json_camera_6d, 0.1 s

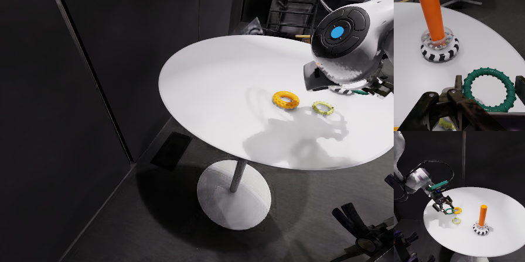R 447 -125 513, 71 3 70, 53 63 -57, 66. Camera 415, 1 -69 -73
{"arm": {"position": [0.447, -0.125, 0.513], "rotation": [0.463, -0.773, -0.433, 0.528, 0.633, -0.566], "gripper": 0.066}}

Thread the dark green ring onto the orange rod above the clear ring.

{"arm": {"position": [0.475, -0.194, 0.511], "rotation": [0.452, -0.792, -0.411, 0.542, 0.610, -0.578], "gripper": 0.043}}
